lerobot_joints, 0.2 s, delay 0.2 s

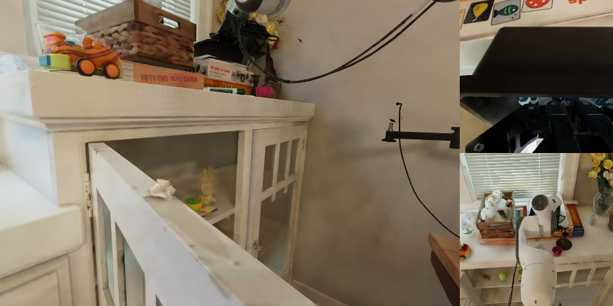R joints -20 38 -3 -58 -9 138 11, 831 -347 140, 58 -35 -74, 47 88 -5, 13. Camera 383 491 -33, 40 -89 -19, -91 -42 5
{"j1.pos": -19.8, "j2.pos": 37.7, "j3.pos": -2.6, "j4.pos": -57.5, "j5.pos": -8.7, "j6.pos": 138.5, "j7.pos": 11.1, "grip.pos": 15}

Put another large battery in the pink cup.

{"j1.pos": -19.8, "j2.pos": 38.3, "j3.pos": -2.5, "j4.pos": -54.3, "j5.pos": -8.6, "j6.pos": 135.6, "j7.pos": 10.6, "grip.pos": 0}
